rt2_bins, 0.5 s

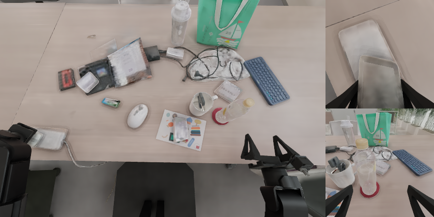R 336 -383 191, 97 -4 -26, -5 -100 0, 88. L 343 534 57, 23 43 -87, 90 -44 1, 61. Camera 304 -64 625, 29 1 -96, 1 -100 -1

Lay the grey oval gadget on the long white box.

0 128 128 128 128 128 128 30 128 129 129 128 128 128 118
